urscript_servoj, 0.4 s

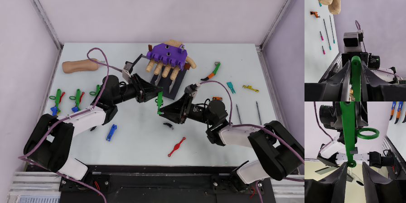R joints 32 85 24 67 -40 94, 221 -6 220, 30 95 8, 2 8 -100, 25. L joints -25 87 41 40 37 -81, 308 13 230, 45 -89 -7, -5 -10 99, 16. Camera -174 18 958, 51 2 -86, 2 -100 -1
servoj([0.5576, 1.4780, 0.4197, 1.1632, -0.7036, 1.6478]) # right
rq_move(180) # right
servoj([-0.4417, 1.5164, 0.7241, 0.6913, 0.6497, -1.4194]) # left
rq_move(209) # left

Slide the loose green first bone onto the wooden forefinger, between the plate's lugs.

servoj([0.5658, 1.4838, 0.4571, 1.1510, -0.6656, 1.6306]) # right
rq_move(178) # right
servoj([-0.4414, 1.5164, 0.7241, 0.6913, 0.6439, -1.4197]) # left
rq_move(255) # left
